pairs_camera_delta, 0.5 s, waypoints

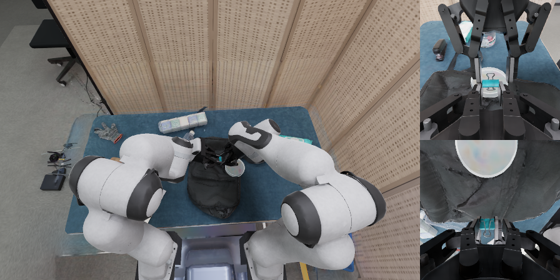R 68 93 1083, -57 46 69, 6 85 -52, 38. L 41 98 1100, 82 26 52, 5 86 -51, 23. Camera 1160, 0 -51 -86

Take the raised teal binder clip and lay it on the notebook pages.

R: position x=+12 y=-6 z=-4 rotation rx=+0.6 ry=+0.9 rz=+0.0 grip=-1 | L: position x=+0 y=+2 z=+0 rotation rx=-0.2 ry=+0.0 rz=+0.1 grip=-23
